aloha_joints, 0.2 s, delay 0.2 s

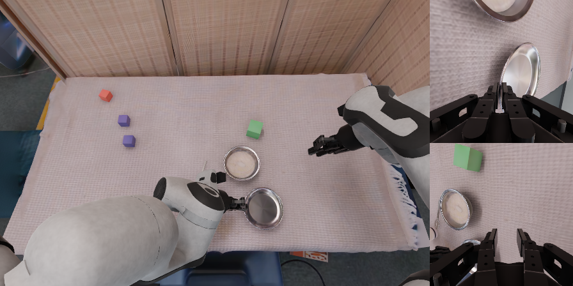R joints -35 17 12 -118 23 122 -84, 526 -391 152, -1 42 -91, 2 -91 -42, 28. L joints -28 22 -14 -135 -104 153 10, 360 -157 51, 0 -69 -72, 4 -72 69, 5. Camera 245 -70 858, 39 1 -92, 3 -100 0
[-0.493, 0.382, -0.251, -2.351, -1.815, 2.668, 0.179, 0.06, -0.608, 0.299, 0.212, -2.061, 0.398, 2.128, -1.461, 0.33]

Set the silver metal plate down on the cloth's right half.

[-0.502, 0.475, -0.244, -2.271, -1.866, 2.664, 0.271, 0.00, -0.608, 0.299, 0.212, -2.061, 0.398, 2.128, -1.461, 0.33]
